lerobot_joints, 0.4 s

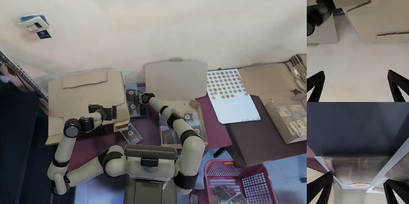R joints -43 -13 -53 -43 -108 -34 -39, 564 115 43, 49 10 -87, -18 98 1, 69. L joints 52 72 127 -141 6 -66 -67, 281 252 415, 79 -3 -61, 0 100 -4, 89. Camera -181 -17 1263, 51 3 -86, 7 -100 1
{"right_j1.pos": -42.9, "right_j2.pos": -13.4, "right_j3.pos": -53.0, "right_j4.pos": -43.4, "right_j5.pos": -107.5, "right_j6.pos": -33.7, "right_j7.pos": -38.7, "right_grip.pos": 77, "left_j1.pos": 51.5, "left_j2.pos": 71.6, "left_j3.pos": 127.1, "left_j4.pos": -140.8, "left_j5.pos": 6.5, "left_j6.pos": -66.4, "left_j7.pos": -67.4, "left_grip.pos": 99}

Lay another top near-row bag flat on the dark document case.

{"right_j1.pos": -43.1, "right_j2.pos": -8.3, "right_j3.pos": -56.1, "right_j4.pos": -51.6, "right_j5.pos": -101.5, "right_j6.pos": -33.3, "right_j7.pos": -43.3, "right_grip.pos": 78, "left_j1.pos": 51.5, "left_j2.pos": 71.6, "left_j3.pos": 127.1, "left_j4.pos": -140.8, "left_j5.pos": 6.5, "left_j6.pos": -66.4, "left_j7.pos": -67.4, "left_grip.pos": 100}
